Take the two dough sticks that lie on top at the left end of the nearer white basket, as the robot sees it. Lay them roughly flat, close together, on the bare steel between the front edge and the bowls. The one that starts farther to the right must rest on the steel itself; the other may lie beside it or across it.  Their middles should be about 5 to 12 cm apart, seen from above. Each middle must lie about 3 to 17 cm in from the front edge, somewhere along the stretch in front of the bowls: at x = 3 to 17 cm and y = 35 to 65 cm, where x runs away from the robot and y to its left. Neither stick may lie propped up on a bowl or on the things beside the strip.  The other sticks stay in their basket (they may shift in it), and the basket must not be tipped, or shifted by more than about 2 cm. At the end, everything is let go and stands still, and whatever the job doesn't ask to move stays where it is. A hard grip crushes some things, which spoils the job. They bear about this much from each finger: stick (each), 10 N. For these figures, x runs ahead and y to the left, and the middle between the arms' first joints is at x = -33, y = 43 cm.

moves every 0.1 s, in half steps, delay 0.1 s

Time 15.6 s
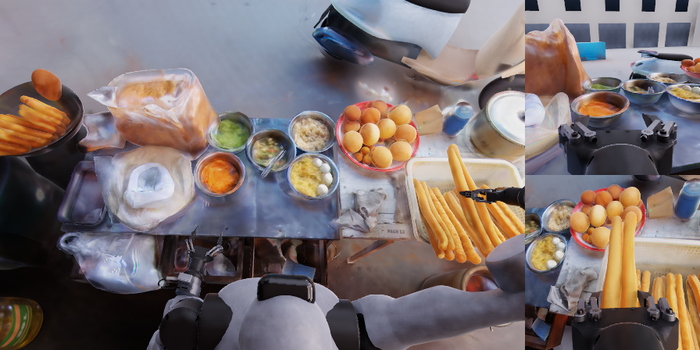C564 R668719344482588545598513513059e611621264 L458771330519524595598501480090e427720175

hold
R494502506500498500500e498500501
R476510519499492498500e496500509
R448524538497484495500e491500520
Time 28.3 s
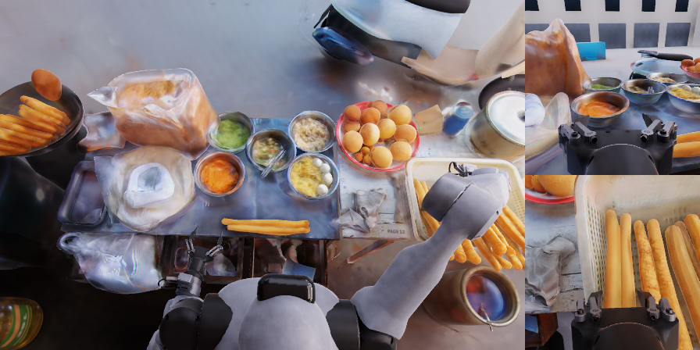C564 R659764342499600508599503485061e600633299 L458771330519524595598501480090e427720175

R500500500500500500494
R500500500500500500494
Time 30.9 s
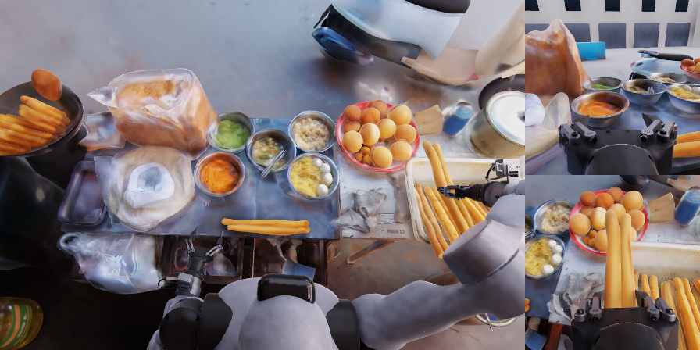C564 R652720347495588547600502508053e591612267 L458771330519524595598501480090e427720175

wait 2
R493502504e501500502
R480514514497492499500e501502509
R458530527493482497500e502506522
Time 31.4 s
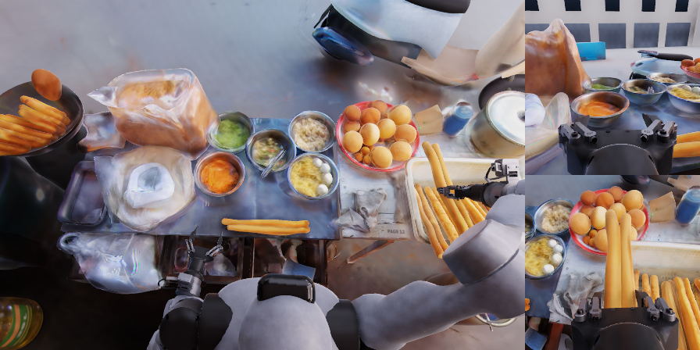C564 R651721348494589546600502509053e591613267 L458771330519524595598501480090e427720175

R435548543490474494500e501510532
R414562551487468494500e501512541
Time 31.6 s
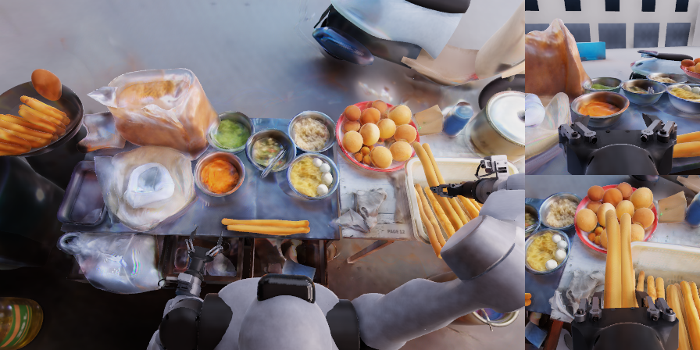C564 R646725351492590543599501516053e591613270 L458771330519524595598501480090e427720175

R391574556487462494500e501516548
R373582557488456496500e501520553
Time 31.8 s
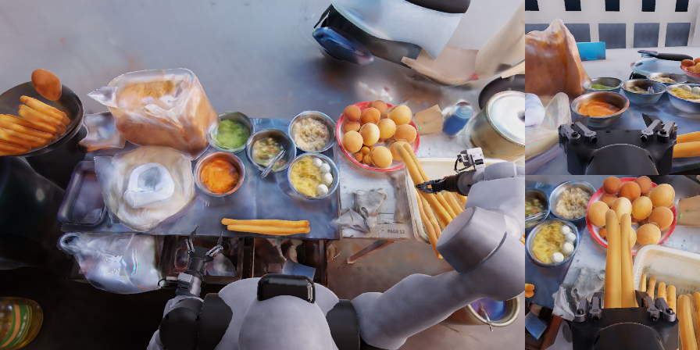C564 R637731356490592537596499528053e591615274 L458771330519524595598501480090e427720175

R352590553488450496500e503526559
R336594549489446497500e502530562
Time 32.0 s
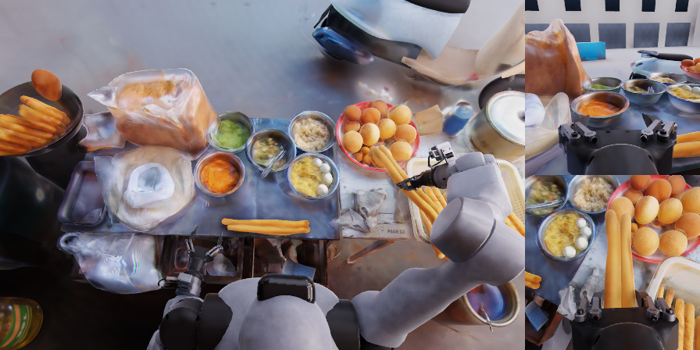C564 R624740362487594531590498543053e591617280 L458771330519524595598501480090e427720175

R317594541491444501500e501534564
R306592530495442503500e501538564
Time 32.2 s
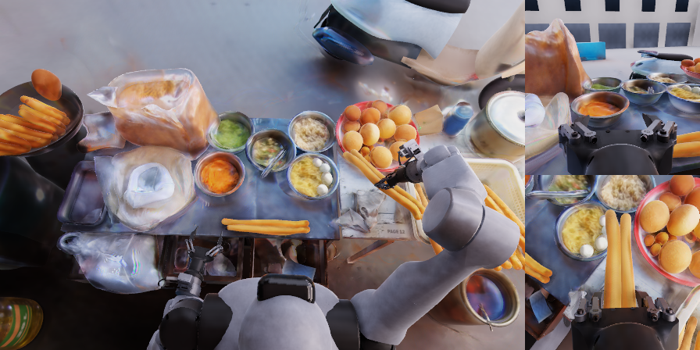C564 R608750367483595525580499560053e591620286 L458771330519524595598501480090e427720175

R296584517499442505500e500540563
R290574504501444509500e501542560
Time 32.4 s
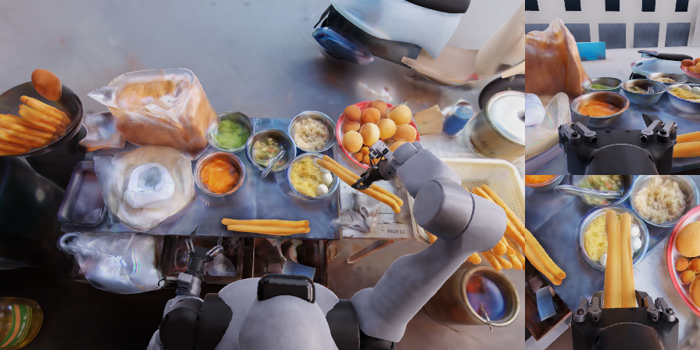C564 R588759370477595519566500576053e591624292 L458771330519524595598501480090e427720175

R288562491503446512500e500544558
R292548482505448516500e501546556
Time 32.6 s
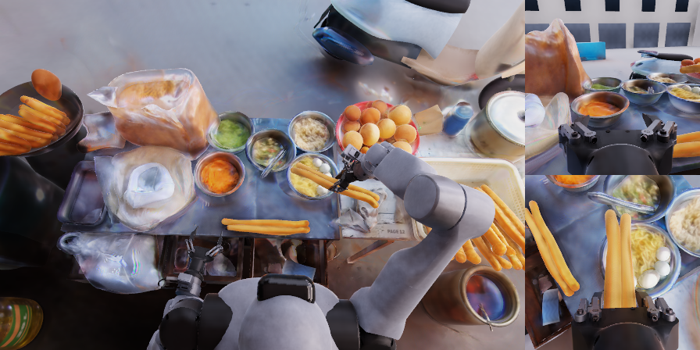C564 R567766370471595515549501587053e591628298 L458771330519524595598501480090e427720175

R298534474506454518500e502546550
R314520469507460519500e501544544
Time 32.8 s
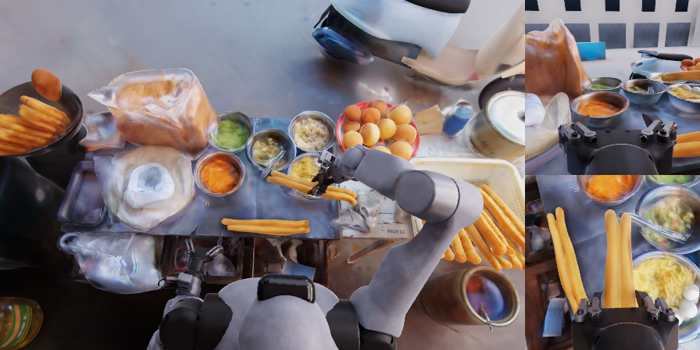C564 R546771368464593511533501595053e591633304 L458771330519524595598501480090e427720175

R332506465507464519500e501540537
R357498467507470519500e500536531
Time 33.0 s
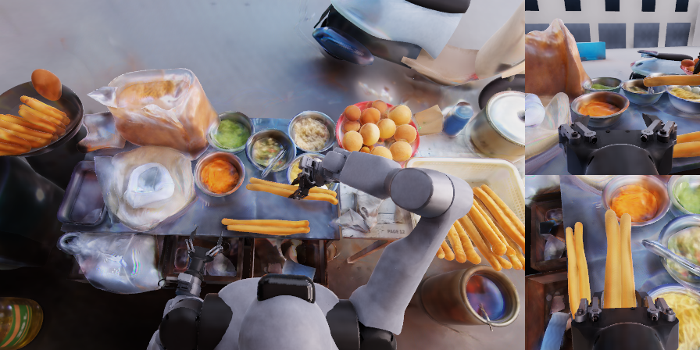C564 R528772365457590508519500598053e591637308 L458771330519524595598501480090e427720175

R382492470506476518500e500528523
R416492476504484511500e501522518
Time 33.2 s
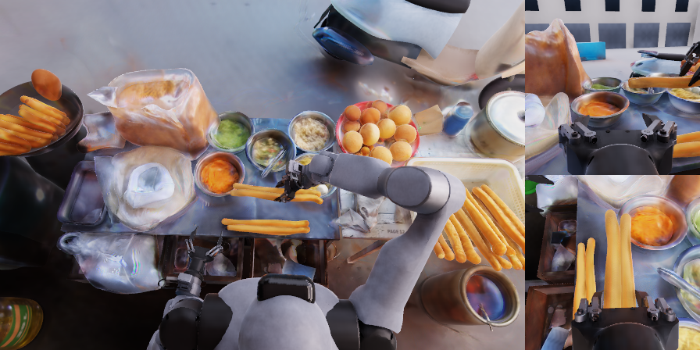C564 R515772362450587506509499600053e591641311 L458771330519524595598501480090e427720175

R450492486502492508500e501512509
R479496492e502504503
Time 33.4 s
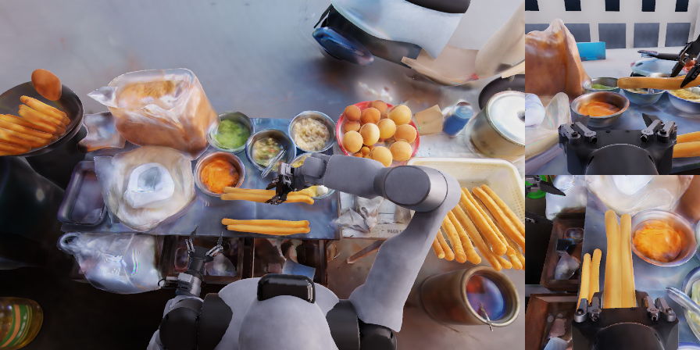C564 R508771360447585504504498600053e591643313 L458771330519524595598501480090e427720175

R495498499
hold
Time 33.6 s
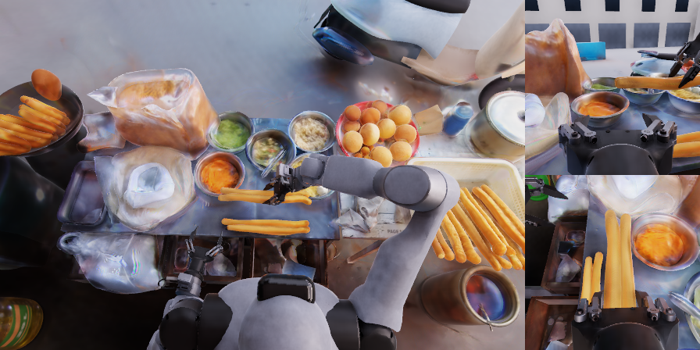C564 R506771360446584504504498600053e591643313 L458771330519524595598501480090e427720175

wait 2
R497520499
R499544498
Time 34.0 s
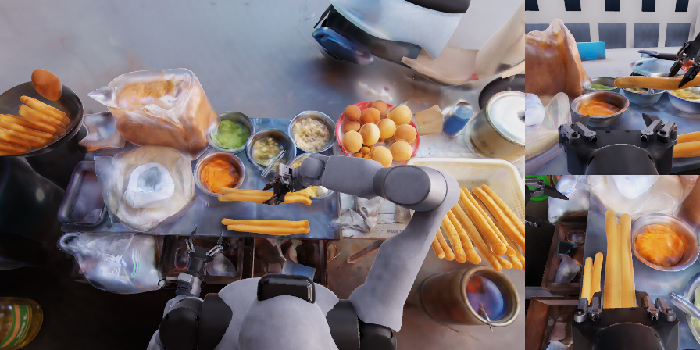C564 R506771360446584504504497600053e591644313 L458771330519524595598501480090e427720175

R501556497
R503556501e514548527
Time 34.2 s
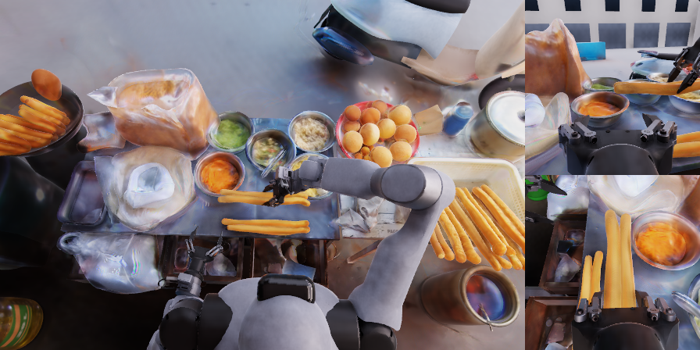C564 R506776360446584504503497600053e591647315 L458771330519524595598501480090e427720175

R501554502e518554526
R496554500
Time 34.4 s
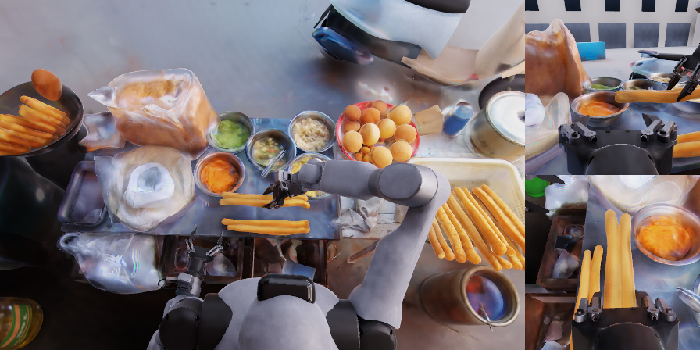C564 R506782360447584504503497600053e592651318 L458771330519524595598501480090e427720175

R496554500
R498554501
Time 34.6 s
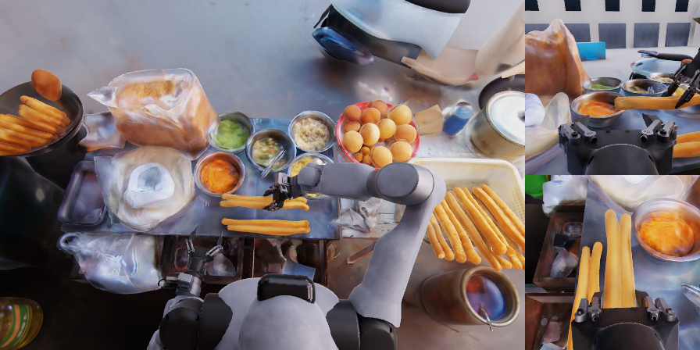C564 R506787360446584504503498600053e592656321 L458771330519524595598501480090e427720175

R501556502e510552520
R501556502e513556518
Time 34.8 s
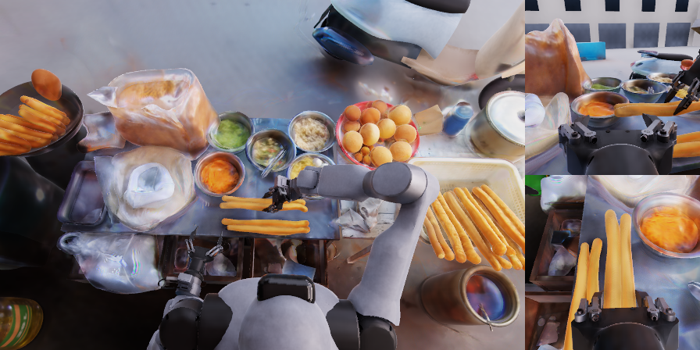C564 R505793360446584504503497600053e592660323 L458771330519524595598501480090e427720175

R498548501
R498540501
